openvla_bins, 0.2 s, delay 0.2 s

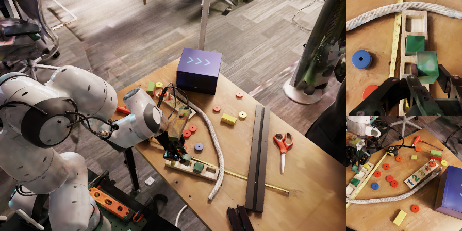R 39 160 1231, 53 68 50, -33 71 -62, 27. Camera 1135, 0 -63 -78

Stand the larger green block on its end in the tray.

128 128 128 128 128 128 0
